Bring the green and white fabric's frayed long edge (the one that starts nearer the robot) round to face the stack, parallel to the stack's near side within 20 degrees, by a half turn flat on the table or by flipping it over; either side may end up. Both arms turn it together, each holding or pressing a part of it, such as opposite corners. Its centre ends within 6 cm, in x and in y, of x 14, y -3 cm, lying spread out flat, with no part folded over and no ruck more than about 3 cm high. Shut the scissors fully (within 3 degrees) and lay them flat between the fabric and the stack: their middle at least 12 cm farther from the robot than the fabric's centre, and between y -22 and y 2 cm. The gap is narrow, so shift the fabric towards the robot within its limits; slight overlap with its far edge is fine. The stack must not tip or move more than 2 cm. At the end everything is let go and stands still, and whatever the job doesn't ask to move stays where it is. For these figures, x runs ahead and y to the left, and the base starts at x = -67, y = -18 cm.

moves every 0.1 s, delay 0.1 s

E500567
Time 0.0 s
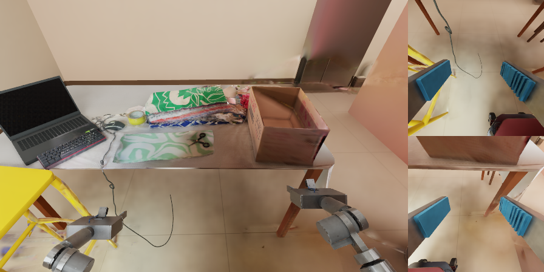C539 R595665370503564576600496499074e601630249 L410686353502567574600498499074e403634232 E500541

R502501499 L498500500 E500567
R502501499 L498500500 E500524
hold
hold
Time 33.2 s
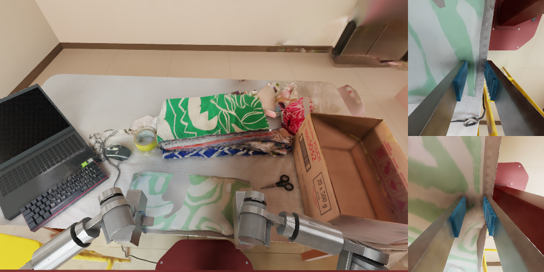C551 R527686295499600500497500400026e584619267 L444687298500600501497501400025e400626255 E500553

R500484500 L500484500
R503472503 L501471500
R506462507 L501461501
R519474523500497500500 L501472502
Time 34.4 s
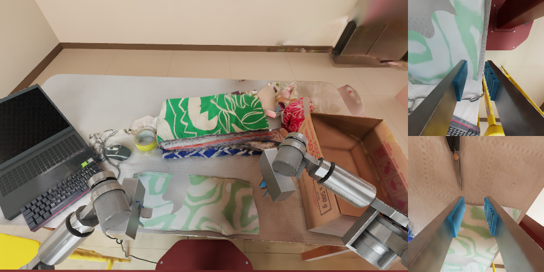C551 R556673328500600500516500401029e600608282 L447670300500600501497501400025e409626260 E500553

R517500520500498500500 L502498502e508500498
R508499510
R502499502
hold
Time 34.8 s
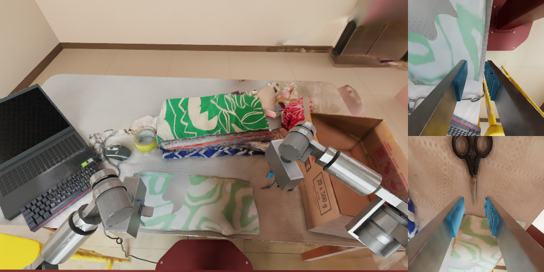C551 R563673335500600500518500402030e602605285 L447670301500600501496501400025e411625260 E500553

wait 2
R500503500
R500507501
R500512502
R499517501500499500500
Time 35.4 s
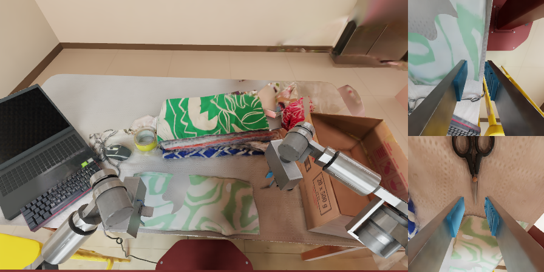C551 R563675336499600500518500402030e602605285 L447670301500600501496501400025e411625260 E500553

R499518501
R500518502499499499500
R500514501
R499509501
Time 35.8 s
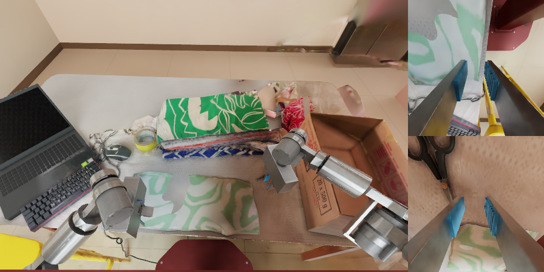C551 R563683336500600499519499402030e600606285 L447669301500600501496501400025e411625260 E500553

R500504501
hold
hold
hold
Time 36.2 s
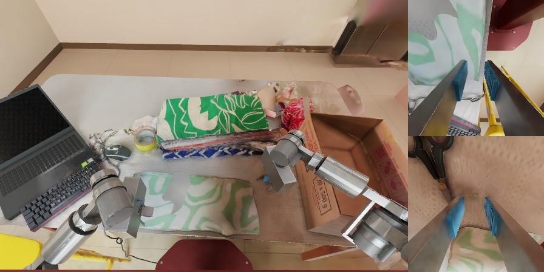C551 R562684336500600499520499402030e599606285 L447669301500600501496501400025e411625260 E500553

R499498502500498501500
R498495505501496501500
R496493511501494500500
R495491515500491500500
R493498517500490500500
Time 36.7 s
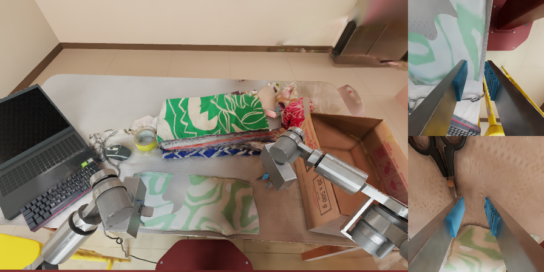C551 R562683339500600500528500404030e598605287 L447669301500600501496501400025e411625260 E500553

R494506517501491500500
R495506511500494500500
R497504507500496500500
R498502504
